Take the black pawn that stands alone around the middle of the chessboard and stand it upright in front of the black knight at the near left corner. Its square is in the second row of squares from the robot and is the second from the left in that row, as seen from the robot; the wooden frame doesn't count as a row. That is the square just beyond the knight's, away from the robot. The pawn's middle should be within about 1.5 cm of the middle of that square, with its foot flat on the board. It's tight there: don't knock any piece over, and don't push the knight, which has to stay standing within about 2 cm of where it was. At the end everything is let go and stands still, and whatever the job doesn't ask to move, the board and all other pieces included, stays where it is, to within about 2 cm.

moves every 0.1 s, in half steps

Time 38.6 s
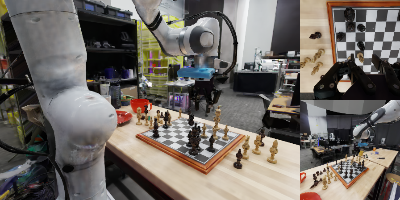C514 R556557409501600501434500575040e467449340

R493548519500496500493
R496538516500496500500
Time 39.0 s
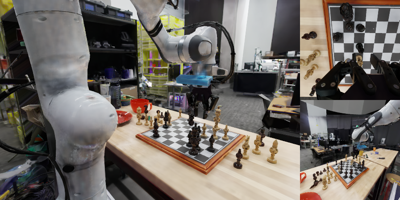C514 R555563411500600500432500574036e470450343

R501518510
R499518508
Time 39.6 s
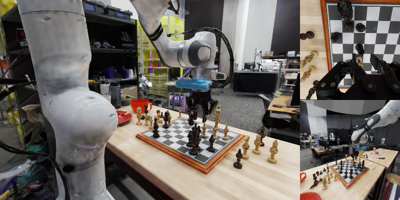C514 R555567411500600500432501573036e471450344

R499506508
R499502508
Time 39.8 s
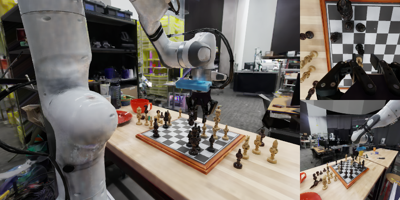C514 R555567411500600500432501573036e472450344

R499500506
R499500506
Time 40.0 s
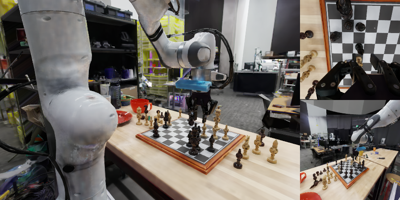C514 R555567412501600500432501573036e472450344

hold
hold
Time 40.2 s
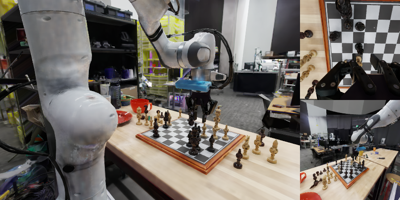C514 R555567412501600500432500573036e472450344

hold
hold
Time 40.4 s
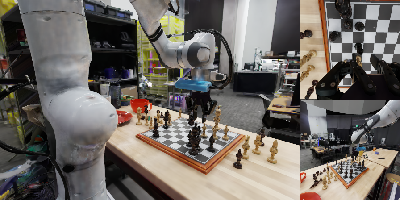C514 R555567412501600501432500573036e472450344

hold
R500508500
R500518500
R500530500
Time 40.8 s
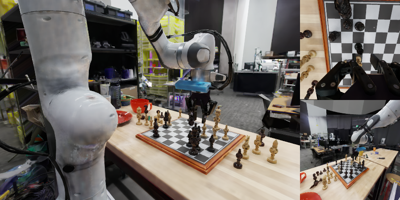C514 R555568412501600501432500573036e472450345

R500536500
R500536502
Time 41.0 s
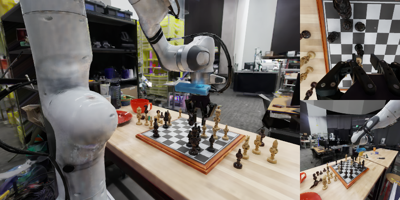C514 R555571412501600501432500573036e473450345

R500530502
R502522502
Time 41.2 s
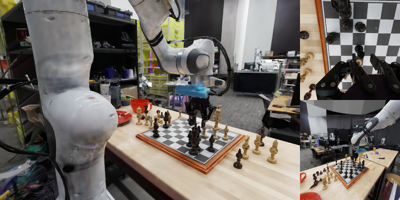C514 R555573412501600501432500573036e474450346

R502514502
R502508500500500500464
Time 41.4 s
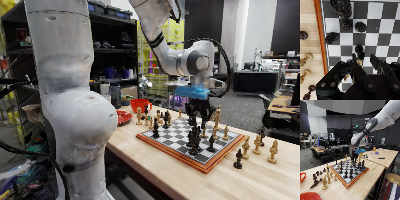C514 R555574412501600501432500573035e474451347

R502504500500500500464
R502502500500500500468
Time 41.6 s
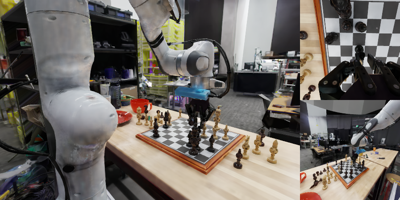C514 R555574412501600501432500573018e474451347

R502502500500500500477
R502502500500500500487
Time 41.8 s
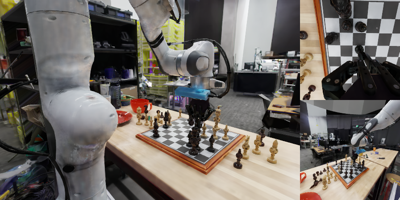C514 R555574413501600501432500573009e474451347

R500502500500500502492
R500500500500500502492
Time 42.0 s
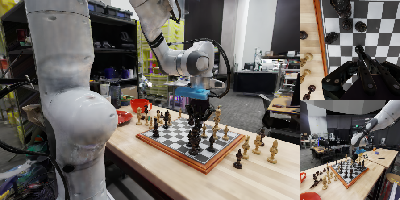C514 R555574413501600501432500573009e474451347

R500500500500498500492
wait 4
R502484500
R502468500
R502452500
